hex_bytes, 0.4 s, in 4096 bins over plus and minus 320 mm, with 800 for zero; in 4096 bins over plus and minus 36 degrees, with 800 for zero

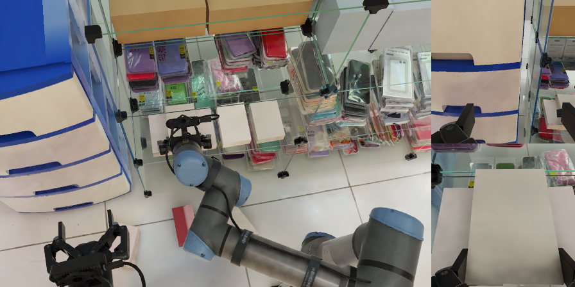R -51 1144 496, -9 79 60, 99 0 15, 87. L -221 828 187, -24 33 91, 97 0 26, 88. Camera 1527, 3 92 39, 100 -4 0

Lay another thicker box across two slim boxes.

782802699808806806001800800800800800800000
